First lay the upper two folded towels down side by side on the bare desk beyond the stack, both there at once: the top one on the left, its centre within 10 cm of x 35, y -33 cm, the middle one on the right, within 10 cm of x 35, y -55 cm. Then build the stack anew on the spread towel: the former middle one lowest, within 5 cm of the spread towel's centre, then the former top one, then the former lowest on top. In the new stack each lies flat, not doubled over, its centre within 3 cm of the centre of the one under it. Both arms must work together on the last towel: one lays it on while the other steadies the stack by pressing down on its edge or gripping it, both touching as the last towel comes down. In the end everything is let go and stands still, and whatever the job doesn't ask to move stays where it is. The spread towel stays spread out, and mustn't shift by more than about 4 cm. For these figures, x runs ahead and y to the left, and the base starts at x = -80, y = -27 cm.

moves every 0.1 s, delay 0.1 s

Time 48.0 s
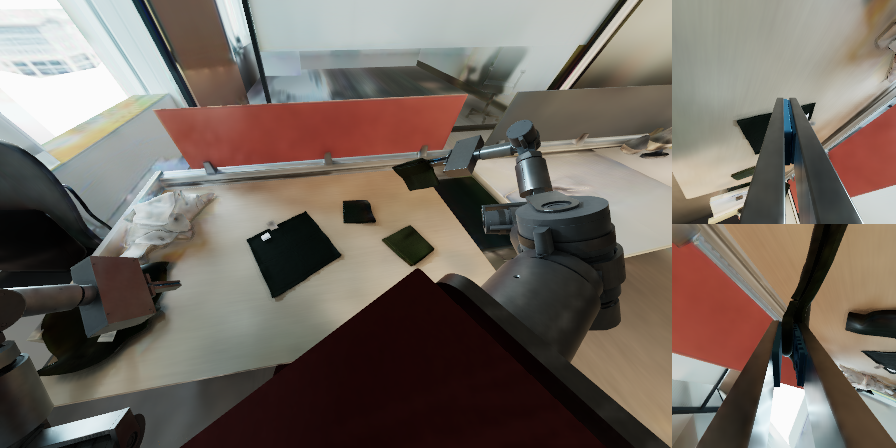C550 R609617438455560566451545426009e623588328 L391626301512588546445467577000e399606227 E466550

R519510516500507497492e495497506
R507504506e498499502
hold
hold
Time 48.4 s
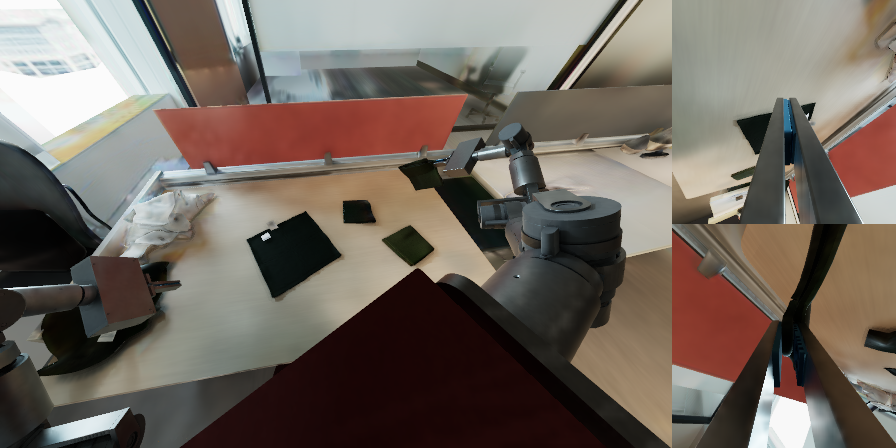C550 R613620442460561569448546429009e621586331 L391626301512588546445467577000e399606227 E466550

hold
hold
R498504496
R496509492
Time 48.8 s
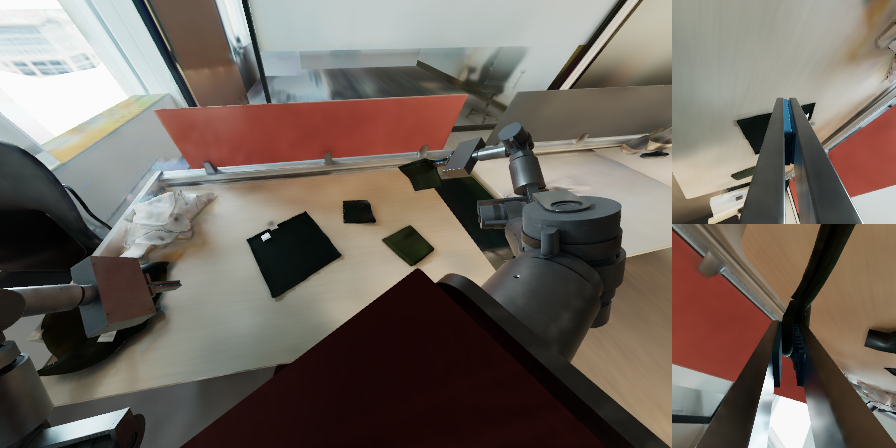C550 R613620441461561569448547429009e622587330 L391626301512588546445467577000e399606227 E466550

R495511491499500499492
R495511492499500498492
R495511492
R496512490499499499492
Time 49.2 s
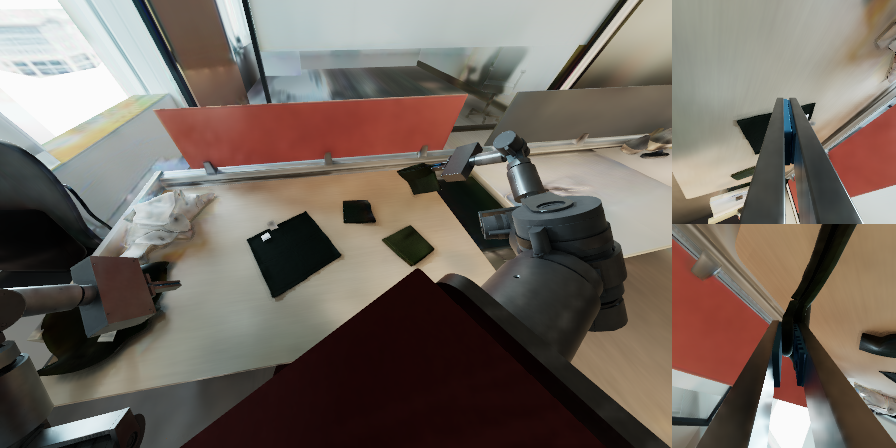C550 R611625438462562568449547428009e623591326 L391626301512588546445467577000e399606227 E466550

R496510491
R494507492498499498492
R491504491498499496492
R490503490498499496492
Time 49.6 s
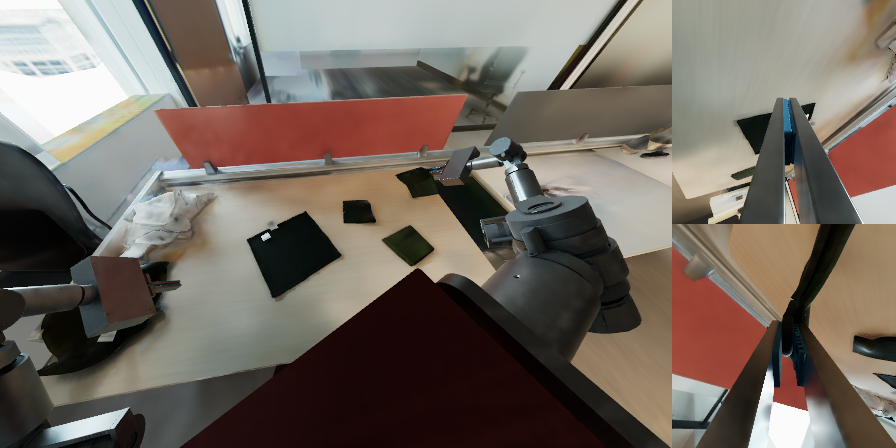C550 R608627434463564567451548427009e625593322 L391626301512588546445467577000e399606227 E466550

R491504490497499497492
R491503490498499497492
R491503490498499497492
R491504490498499497492
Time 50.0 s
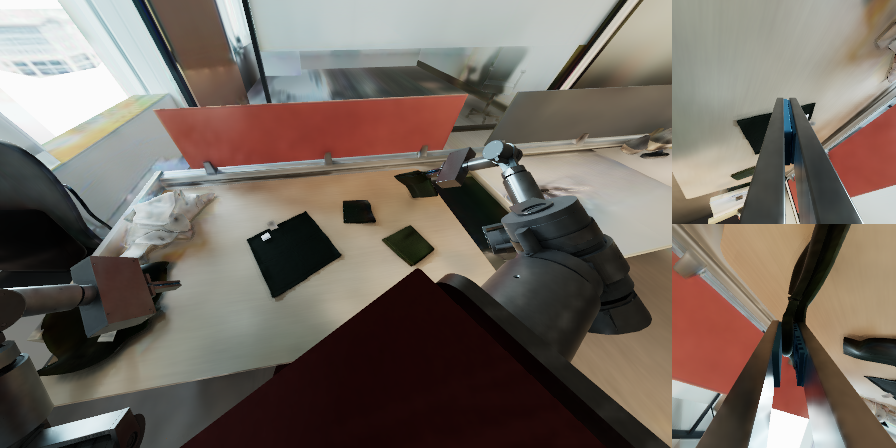C550 R604628430465568564454547425009e626594320 L391626301512588546445467577000e399606227 E466550

R492503491498499497492
R492504492498499496492
R491505492498499496492
R491506491498499497492
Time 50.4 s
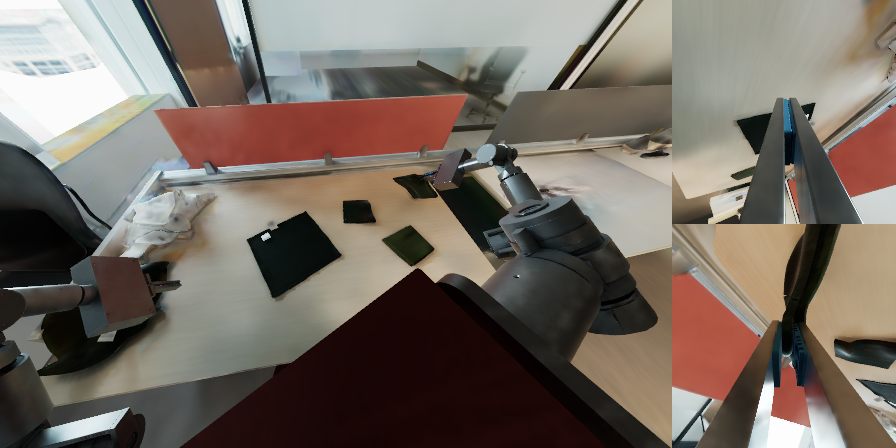C550 R600630426468572562458547423009e626594318 L391626301512588546445467577000e399606227 E466550

R491506492498499497492
R490506492497499496492
R490505492497499496492
R490505492498499497492
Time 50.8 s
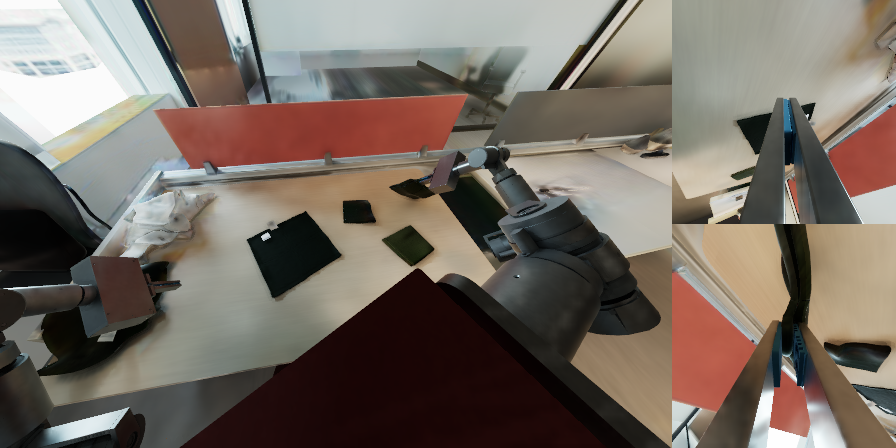C550 R596632423471576558461546420009e626595318 L391626301512588546445467577000e399606227 E466550

R491505493498499497492
R492506493498499496492
R492508493498499496492
R491508493497499497492
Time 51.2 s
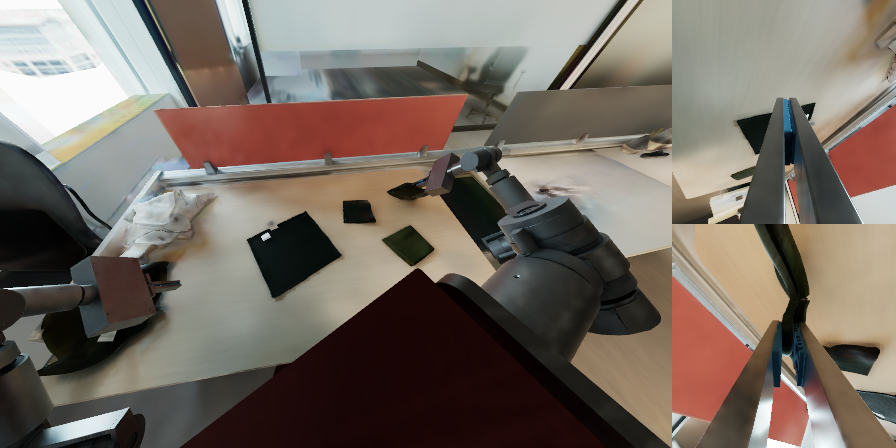C550 R592635419474580555465545418009e625595319 L391626301512588546445467577000e399606227 E466550

R491508493497499497492
R491508494498499496492
R491508494498499496492
R491508494497500496492
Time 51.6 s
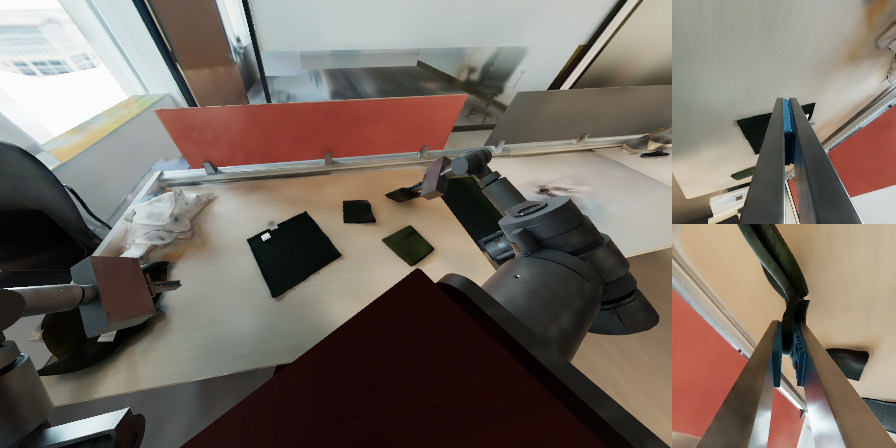C550 R588639417478583552469544416009e624596320 L391626301512588546445467577000e399606227 E466550

R492507494498500497492
R492508495498499497492
R493510495497499496492
R493511495497499496492
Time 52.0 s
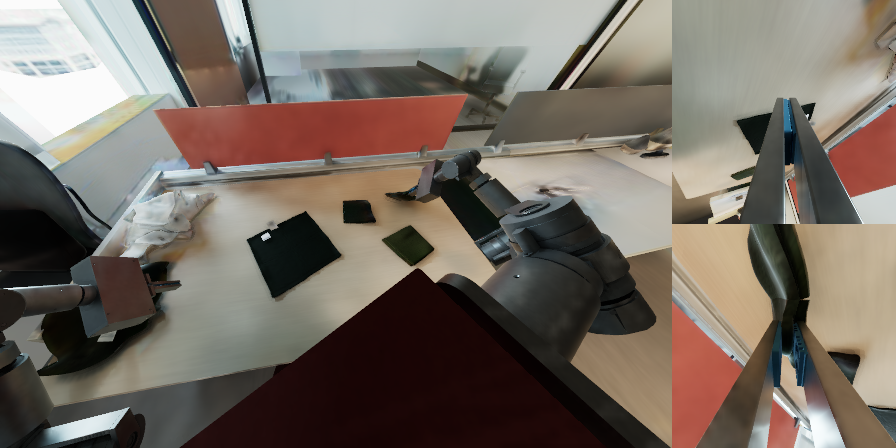C550 R584643414482586548472542414009e621597321 L391626301512588546445467577000e399606227 E466550

R492511495497500496492
R492510494497500496492
R493510495497499496492
R493510495498499496492
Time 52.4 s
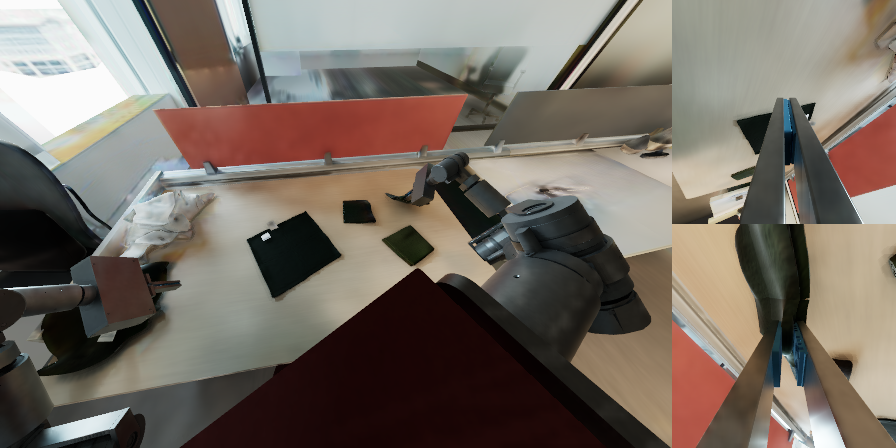C550 R581647412487589544475540412009e618598323 L391626301512588546445467577000e399606227 E466550

R494508496498500497492
R495509497498500497492
R495511497498500497492
R495513496497500496492
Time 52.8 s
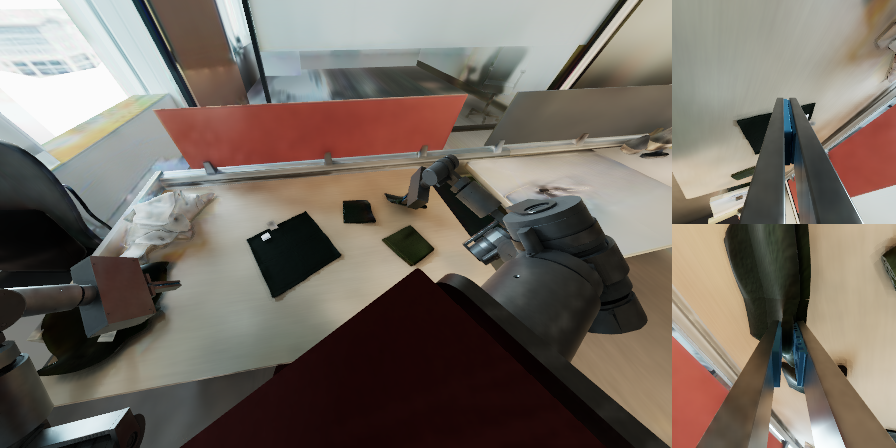C550 R579652410492591541477538410009e614600325 L391626301512588546445467577000e399606227 E466550

R495513496497499496492
R495512496497499496492
R496512496497500496492
R495512496498500497492
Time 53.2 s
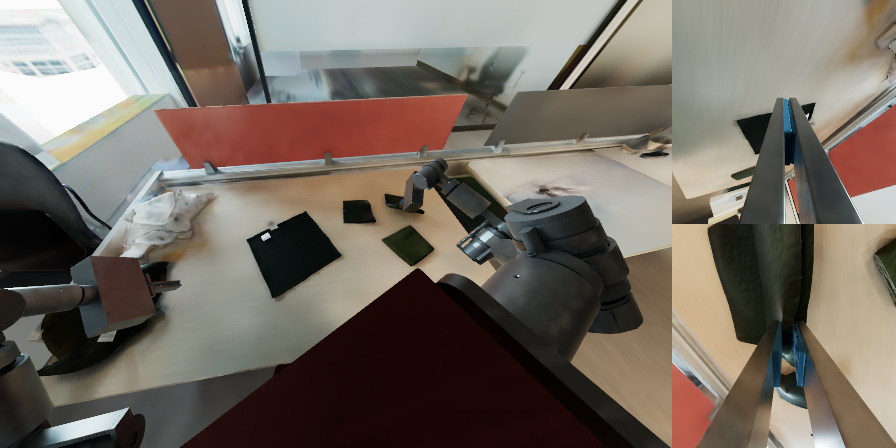C550 R577657408497593537480535409009e611601327 L391626301512588546445467577000e399606227 E466550

R495510497498500497492
R497511498497500497492
R498512498497500498492
R498513497497500498492
